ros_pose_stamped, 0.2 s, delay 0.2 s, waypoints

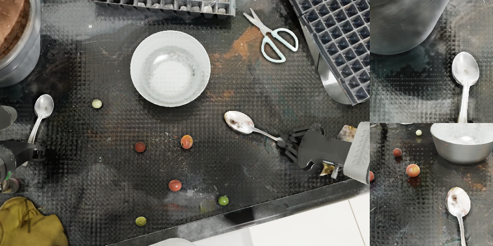R 226 -275 15, 46 61 -64, 80 -60 0, 10. L 341 204 15, 33 -11 -94, -38 -93 -3, 24. Camera 144 -33 873, 19 -7 -98, -25 -97 2
right_pose: {position: {x: 0.2255, y: -0.2745, z: 0.0154}, orientation: {x: -0.810, y: -0.405, z: -0.380, w: 0.189}}
right_gripper: {position: 0.0103}
left_pose: {position: {x: 0.3414, y: 0.2036, z: 0.0153}, orientation: {x: 0.965, y: -0.192, z: 0.177, w: 0.022}}
left_gripper: {position: 0.0239}

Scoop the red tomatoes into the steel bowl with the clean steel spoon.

right_pose: {position: {x: 0.2257, y: -0.2747, z: 0.0161}, orientation: {x: -0.812, y: -0.401, z: -0.381, w: 0.186}}
right_gripper: {position: 0.0000}
left_pose: {position: {x: 0.3361, y: 0.1957, z: 0.0147}, orientation: {x: 0.963, y: -0.185, z: 0.192, w: 0.036}}
left_gripper: {position: 0.0174}
